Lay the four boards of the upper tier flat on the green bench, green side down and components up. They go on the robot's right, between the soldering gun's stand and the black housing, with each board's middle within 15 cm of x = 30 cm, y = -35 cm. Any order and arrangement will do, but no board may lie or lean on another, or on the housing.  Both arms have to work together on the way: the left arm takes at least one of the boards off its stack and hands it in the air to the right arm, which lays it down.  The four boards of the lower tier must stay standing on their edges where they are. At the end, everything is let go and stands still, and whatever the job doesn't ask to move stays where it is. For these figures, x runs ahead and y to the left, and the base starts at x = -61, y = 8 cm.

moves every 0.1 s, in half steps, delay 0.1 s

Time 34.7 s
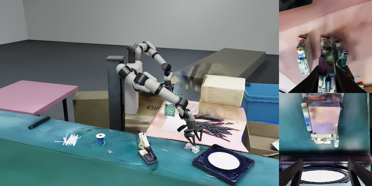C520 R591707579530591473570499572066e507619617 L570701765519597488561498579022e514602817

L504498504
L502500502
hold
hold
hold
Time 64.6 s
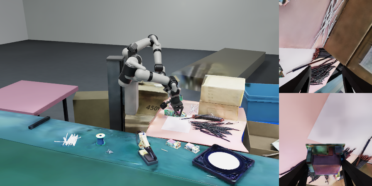C520 R570688639526596511485492599049e488603621 L578682729572569493568431525046e528583789

R482518426498526498500 L505500528500482518500
R482518426498526498500 L505500530500482520500
R481516424496526498500 L505500528498482520500
R482518426498526498500 L505500528498482518500
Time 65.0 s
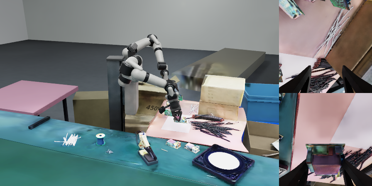C520 R568691624529595505501494600049e484601621 L579683734562578502574441533046e527583790

R482518426498526498500 L503502528500482518500
R481518424498528498500 L503504528500482520500
R480518426498528498500 L501504526498482520500
R482518426496526498500 L499506526498482520500
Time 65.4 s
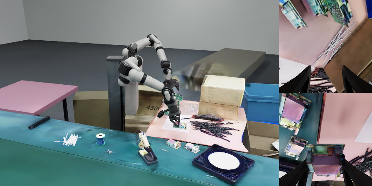C520 R566693610532595498519496598049e482601621 L579683740551586509576451543046e527583791

R480518426496526498500 L499504526498482520500
R482518426496526498500 L501504526498482520500
R481518424496526498500 L501504526498482522500
R482518426498526498500 L501506526498482522500
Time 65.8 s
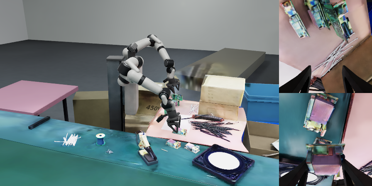C520 R563696595533594489536498593049e482602621 L580684746537592514575461553046e528584791

R482518428498526498500 L499506524498484520500
R486516427496526496500 L496506523498484520500
R492514428496524496500 L498506522498484522500
R491516433498524496500 L500506522498484522500
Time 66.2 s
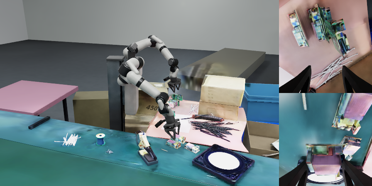C520 R559699579531593481552500585049e484604620 L580685752522596518573472563046e530585791

R491524435498524496500 L496506523498482522500
R489534435498524496500 L497506525499480524500
R492532447498518498500 L498506520498484520500
R497542472500510500500 L498506516498486518500
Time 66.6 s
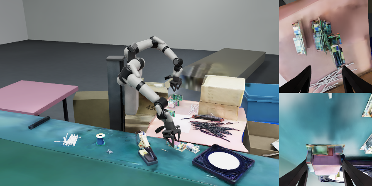C520 R556703565530592473566500575049e487608619 L581685758505598519567482572046e533587790

R503548488502506498500e508534485 L496506515498486520500
R502550496e504534485 L500506514498486516500
R481552496502504504500 L497506510498490514500
R471536493501506506500 L494504503499494510500
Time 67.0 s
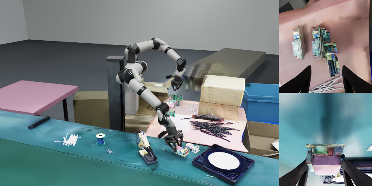C520 R559710563532591473568498573049e489614616 L581686762493598518561490579046e536590789

R491518495 L496510502499496506500
R502514498 L494516505499496506500
R502516500 L497518510499496506500
R502516500 L497514508499496506500
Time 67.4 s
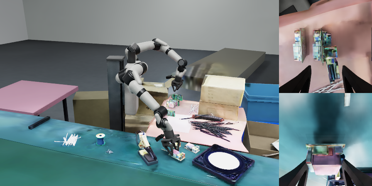C520 R556714562529591472570500572049e490616616 L580688763488598517559493581046e537592789

R500516500 L495512509501496506500e507502489
R502512498 L497510506501496506500e507500487
R502512500 L498510504
R502512500 L502508502498498502500
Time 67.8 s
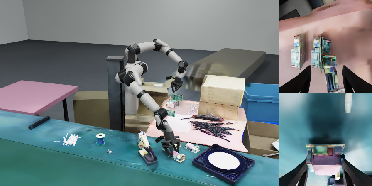C520 R556717562529591472570500572049e490617616 L579691765483597517556495582046e539593788

R502508500 L500508502
R502506498 L500506502
R502502498
hold
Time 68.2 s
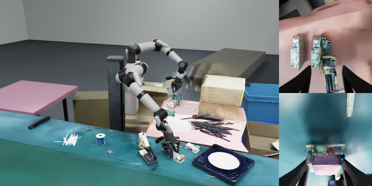C520 R556718562529591472570500571049e491618616 L579691765482597517556496583046e539593788

hold
hold
hold
hold
hold
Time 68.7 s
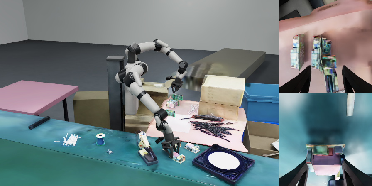C520 R556718562529591472570500572049e491618616 L579692765482597517556496583046e539594788

R502502500500500500519 L502504502498492502500
R500502500500500500519 L504508504496484502500
R500470500500500500513 L500510504496482502500
R500446500 L498510504498486502500
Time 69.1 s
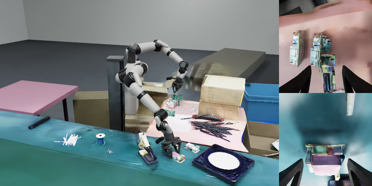C520 R556718562530591472570499572066e491618616 L580692765480597513550499587046e539594788

R496436498 L499508506500490504500
R497440494 L498506504500492502500
R494468499 L494504503
R494488501 L494514505
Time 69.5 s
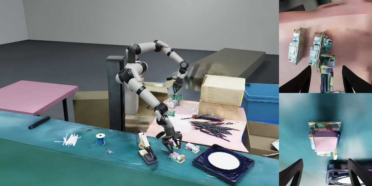C520 R557708561531591471570499572066e489613616 L580693766478597510544500590046e540595788

R494498503 L494522505
R494498505 L491526505
R494498505 L491522509
R494498503 L495518507
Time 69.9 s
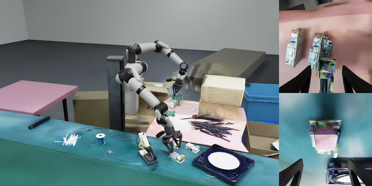C520 R557708561530591471570499572066e488612617 L580696766479597510543501590046e540596788

R494498499 L495516507
L493516507
L493516507
L493516507
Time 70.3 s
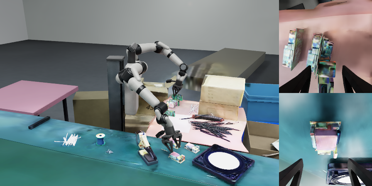C520 R556708561530591472570499572066e488612617 L580699766479597509543501590046e541597789

L495512507
L495506507
L497504506
L496504504
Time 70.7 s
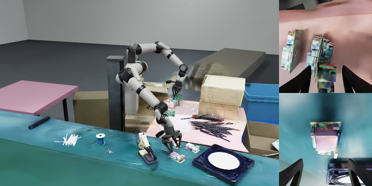C520 R556707561530591472570500572066e488612617 L580700766479597510543501590046e541598789

L496504504
L496504504
L496502502
hold
hold
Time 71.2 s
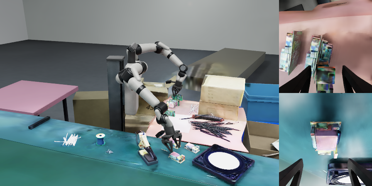C520 R556707561530591472570500572066e488612617 L579701767478597510543500590046e541598789

hold
hold
R505480524500490502500 L500500498500500500463
R509462547502482504500 L498500498500500500463
R516448557502480502500 L498498496500500500477
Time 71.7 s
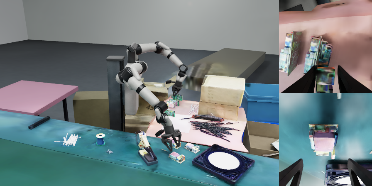C520 R556706565529592474567499574066e487610617 L579701767479597511543499590027e541598789

R509462531500488500500 L500498498500500500488
R506470536498486502500 L500498498498500500488
R508470551500480504500 L500498498498500500488
R511470547502482502500
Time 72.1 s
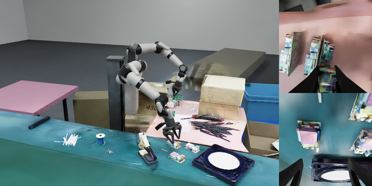C520 R558699574530593478559500581066e484604619 L579701767479597511543499590022e541598789

R513474541500482500500
R510478551500478502500
R513478567502476502500
R513480563502478502500
